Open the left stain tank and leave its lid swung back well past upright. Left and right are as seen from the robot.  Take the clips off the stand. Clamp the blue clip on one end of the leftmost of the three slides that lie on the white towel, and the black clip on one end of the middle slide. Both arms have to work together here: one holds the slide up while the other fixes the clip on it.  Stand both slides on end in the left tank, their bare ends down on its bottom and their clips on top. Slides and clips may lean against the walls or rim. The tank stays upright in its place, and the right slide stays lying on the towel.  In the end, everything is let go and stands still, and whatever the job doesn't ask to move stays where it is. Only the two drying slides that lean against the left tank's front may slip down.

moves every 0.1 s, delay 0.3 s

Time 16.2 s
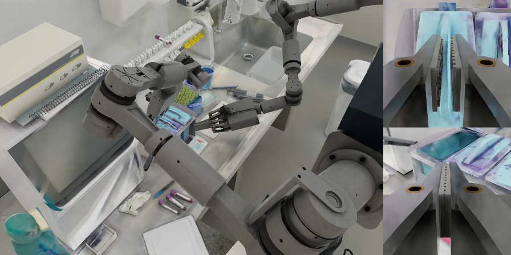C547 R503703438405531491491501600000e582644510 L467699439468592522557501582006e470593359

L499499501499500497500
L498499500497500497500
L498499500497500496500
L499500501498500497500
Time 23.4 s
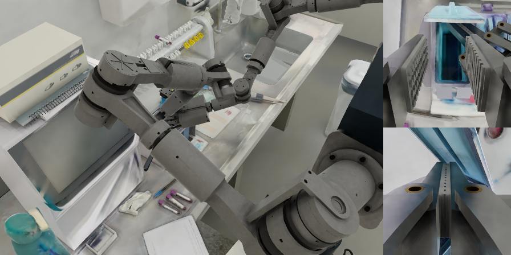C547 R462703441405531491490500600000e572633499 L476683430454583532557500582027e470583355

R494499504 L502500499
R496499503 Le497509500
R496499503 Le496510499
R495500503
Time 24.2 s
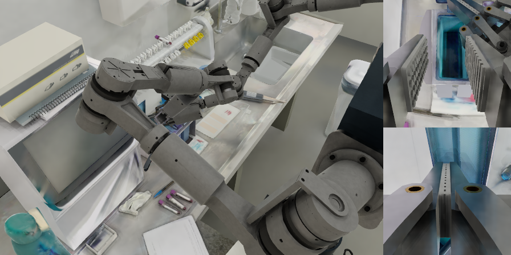C547 R457703445405531491491500600000e571632499 L476683429453582532557500582027e468586354

R497500502 Le496512499
R498500502
R498500502
R498500501
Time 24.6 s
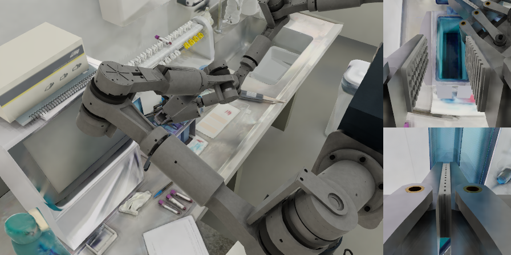C547 R456703446405531491491500600000e571632499 L476683429453582532557500582027e468587354

R498500501
R498499501 Le497511499
R498499501 Le497511499
R498500501
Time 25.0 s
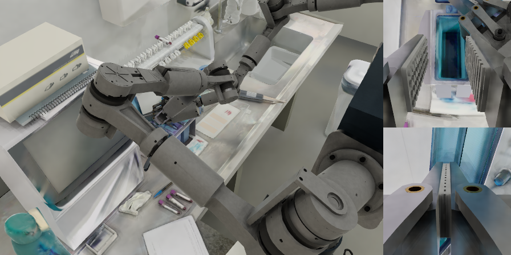C547 R455703447405531491491500600000e571632499 L477683429453582532557500582027e467588354

R498500502
hold
R499500501
R498500501 Le497511499
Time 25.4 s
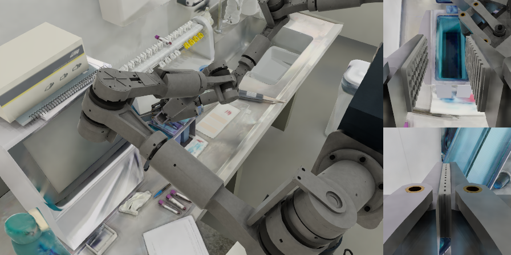C547 R454703447405531491491500600000e571632499 L477683429453582532557500582027e467591354

R497499501 Le497512499
R498500501
hold
hold
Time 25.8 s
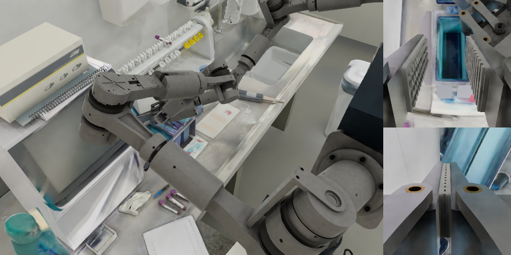C547 R453703448405531491491500600000e571632499 L476683429453582532557500582027e466592353

hold
hold
hold
hold
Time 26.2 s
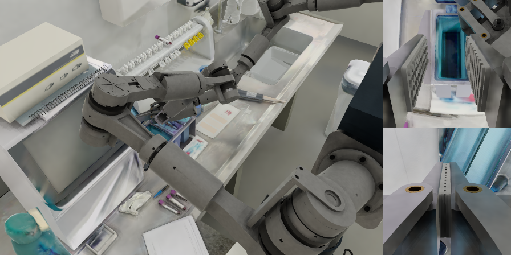C547 R453702448405531491491500600000e571632499 L477683429454582532557500582027e466593353

hold
R506499500
R512498500
R512499500
R511499499
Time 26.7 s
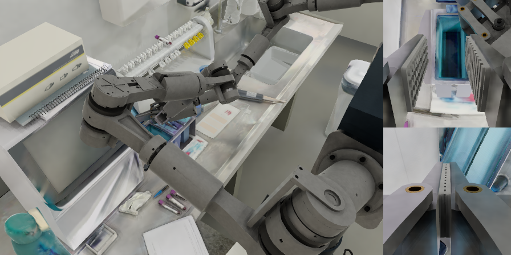C547 R454702447405531491491500600000e571632499 L477683429454582532557500582027e466594353

R513498499
R514498500
R513499500
R513498499
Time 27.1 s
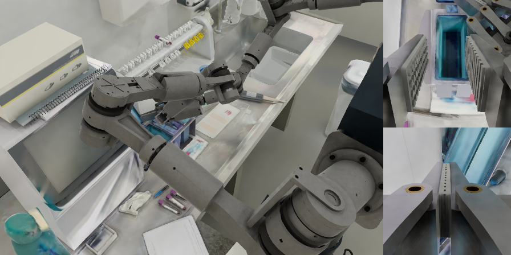C547 R458701447405531491491501600000e572631502 L477683429454582532557500582027e466594353

R514498499
R512499500
R512499499
R513498499
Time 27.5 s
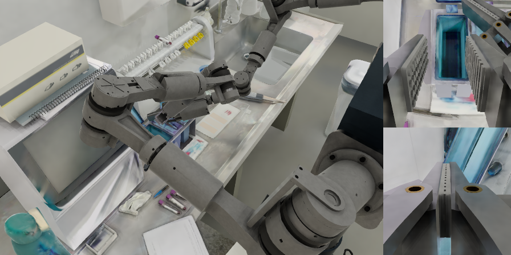C547 R464700447405531491491501600000e573630504 L477683429454582532557500582027e466594353

R514498500
R514499500
R513499499
R513498499
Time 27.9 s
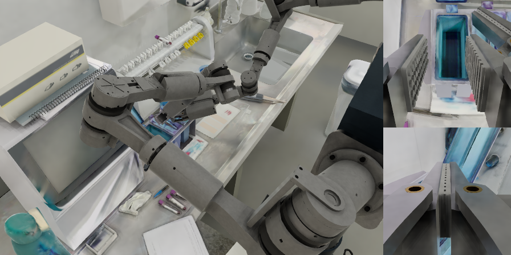C547 R470699447405531491491501600000e575630507 L477683429454582532557500582027e466594353

R514498499
R512499500
R512500500
R513499500500501499500
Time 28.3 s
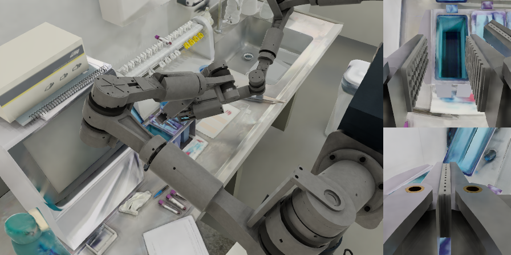C547 R476699446405531491491501600000e576630509 L477683429454582532557500582027e466594353

R514500501
R513499500500501499500
R513499500
R514499500500501499500
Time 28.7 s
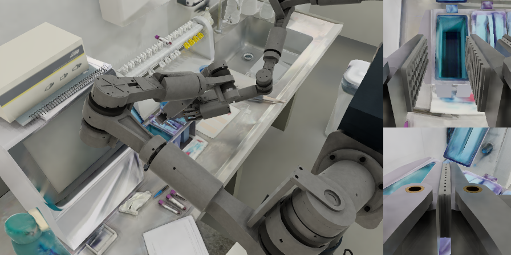C547 R481698447405531492492501600000e577630511 L477683429454582532557500582027e466594353

R514500501
R512499500500501499500
R512501501499502498539
R513502502499503497539
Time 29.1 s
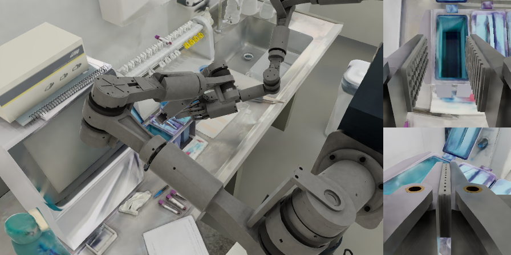C547 R487698447406533494494502600000e578630512 L477683429454582532557500582027e466594353

R513502503499504496530
R513501502499504496511
R513501502499504497500
R513502503499504497500
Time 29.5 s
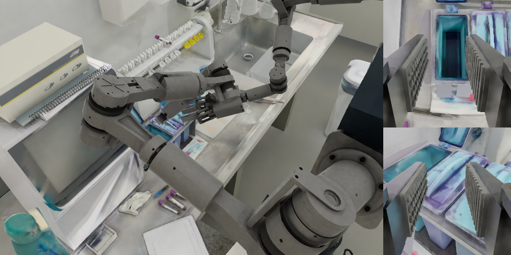C547 R493699448407536497498503600033e578630512 L477683429454582532557500582027e466594353

R508501501499502498500
R507502503499504497500
R510505506498507494500e493493492
R511505505498507493500e492491491
